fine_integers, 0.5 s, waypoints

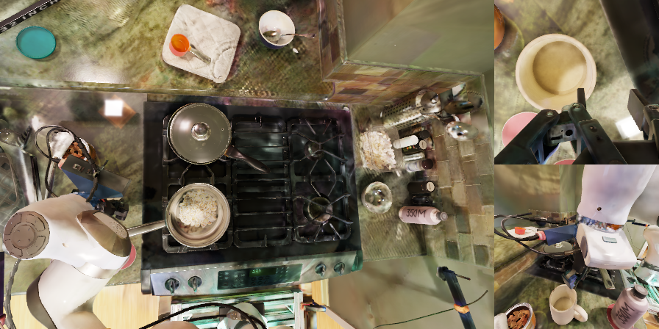R 452 411 131, 18 -9 -98, -39 -92 1, 46. Camera 444 216 929, 13 -23 -96, -1 -97 23
45154,41130,13097,30162,-6080,3008,4590

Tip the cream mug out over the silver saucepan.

46898,41203,7129,30208,-6136,3132,4653
